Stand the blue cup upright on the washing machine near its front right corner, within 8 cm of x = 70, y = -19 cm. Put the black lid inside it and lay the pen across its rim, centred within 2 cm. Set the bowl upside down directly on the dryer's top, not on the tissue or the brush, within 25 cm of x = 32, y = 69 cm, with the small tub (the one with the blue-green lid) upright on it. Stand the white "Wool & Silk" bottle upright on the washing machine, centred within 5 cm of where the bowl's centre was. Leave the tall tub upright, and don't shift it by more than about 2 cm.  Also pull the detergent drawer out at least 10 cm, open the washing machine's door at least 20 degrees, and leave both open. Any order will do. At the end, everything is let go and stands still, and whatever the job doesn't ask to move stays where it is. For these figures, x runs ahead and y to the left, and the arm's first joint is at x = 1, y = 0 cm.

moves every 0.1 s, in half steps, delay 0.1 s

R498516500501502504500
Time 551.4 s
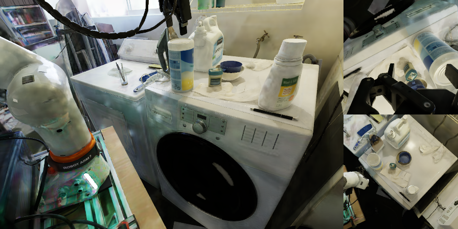C534 R505522396511597522457485589084e391462325

R496532501503504506500
R490570501507508521500
R483598504512512534500
R476630501518516549489
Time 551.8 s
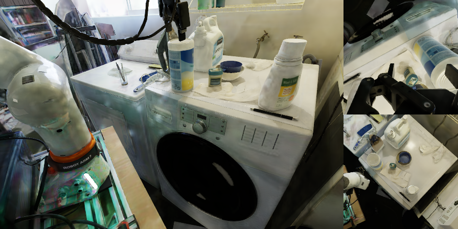C534 R502530396503597523460480590084e394461326

R470650500523516559489
R464660497530512562481
R461662493536510563489
R459662491541510558480
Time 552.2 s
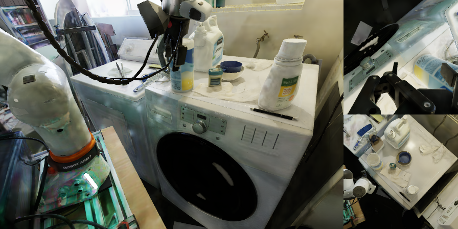C534 R496553394476590536477459588064e405458329

R457660490545512554489
R455658492547516544483
R454660494550520537491
R454660500547528524493
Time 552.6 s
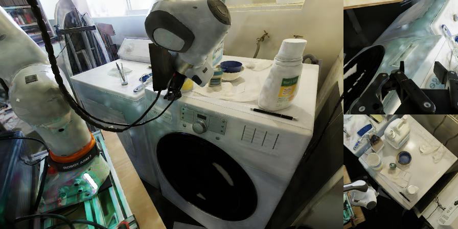C534 R487576393457569558498435576045e424456336

R453664504546534516500
R456660514539542507500
R457658523532546500500
R466636532523542497500
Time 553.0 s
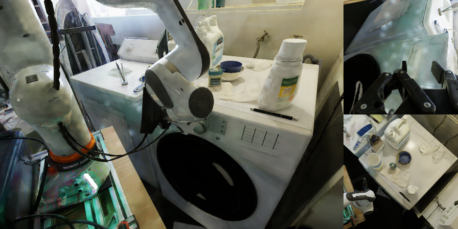C534 R479599395468550581517419557045e444460347

R473612539517536496500
R486580543512526498500
R496554544510518497500
R504530531508510499500
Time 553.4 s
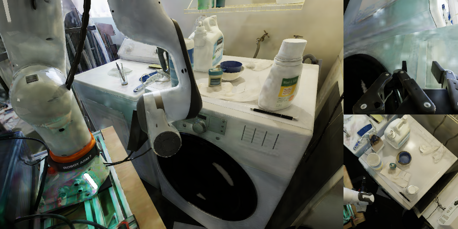C534 R474614400482545588526416548045e459467359

R512512520506504497500
R515502512
R515498508
R511496508
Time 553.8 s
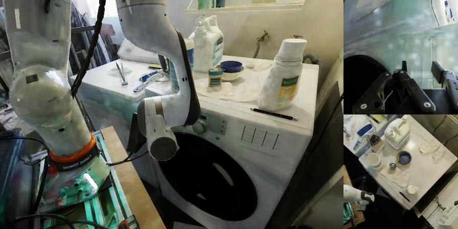C534 R475616402483544588526416547045e463470362

R509496507
R505498507
R503500504
hold
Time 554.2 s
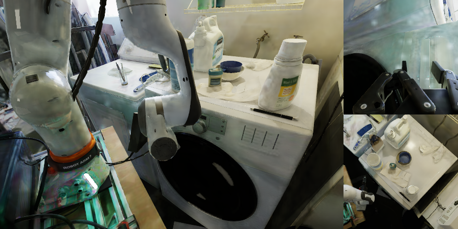C534 R476615403484543589525415545045e463470362

hold
hold
hold
hold
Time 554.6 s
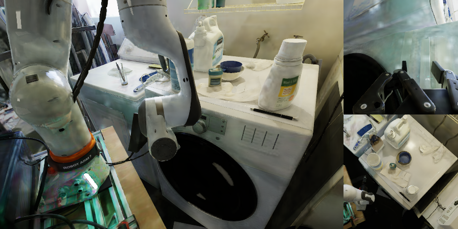C534 R476615403484542589525414545045e464471362

R513500510
R523502523
R534506535
R539508543
R537510539
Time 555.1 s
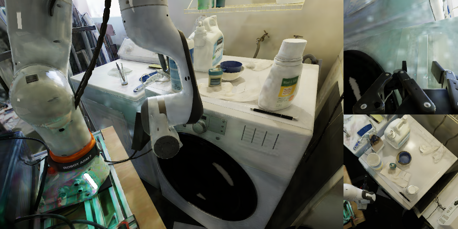C534 R480615407485542590524413544045e464471363

R532512534495500505500
R519520523495500505500
R508526513495500505500
R501534504495500505500
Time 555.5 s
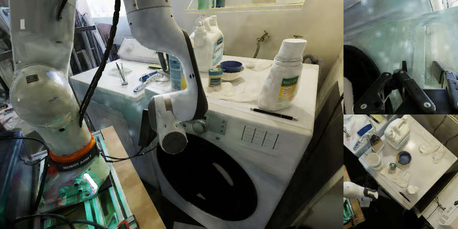C534 R484616411485541590524413544045e466473366

R500536500495500505500
R500528500496500503500
R500516502
R498514498
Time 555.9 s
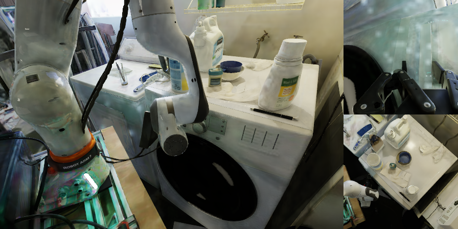C534 R484619412485541590525414544045e468476367

R496514497
R497512496
R497512496
R497512496
R497512496
R497512496
R497512496
R497512496
R497512496
R495512495
R484512482
R474512468
R462512451
R450512435
R440512422
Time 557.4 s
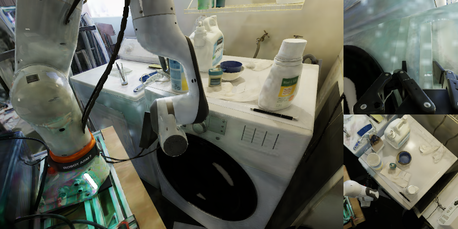C534 R483620411486541590526414543046e468476367

R432510415
R431510410
R431510410
R433510413
